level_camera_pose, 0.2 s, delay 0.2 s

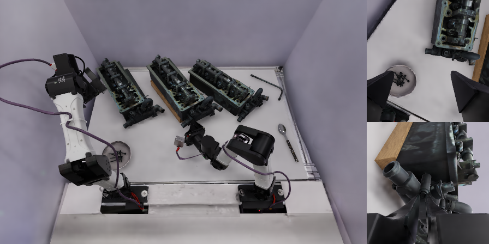R 38 866 487, -54 10 83, 15 -97 21, 10. L -368 652 483, -26 80 55, 75 -19 64, 86. Camera 963, 0 87 49, 100 1 0
R510716372446510583515403521010 L408663371474580555575481564086

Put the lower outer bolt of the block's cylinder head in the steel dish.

R515715363444510583530410530000
